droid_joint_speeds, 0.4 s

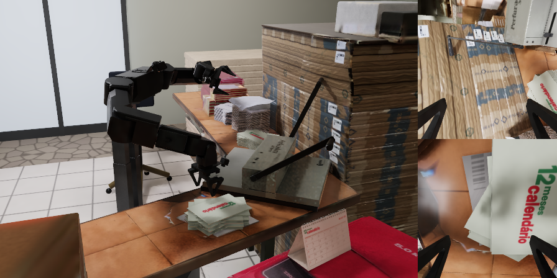R joints -82 57 98 -76 -78 34 71, 460 -375 104, -1 0 -100, 82 -57 -1, 99. L joints 69 -66 -48 142 34 -24 -81, 367 234 372, 94 -4 -34, -34 -1 -94, 99. Camera 942 -1669 807, -32 88 -34, 94 34 0

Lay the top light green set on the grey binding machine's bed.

[0.00, 0.00, 0.01, 0.00, 0.00, -0.01, 0.00, 0.01, 0.00, 0.00, 0.00, 0.00, 0.00, 0.00, 0.00, 0.01]
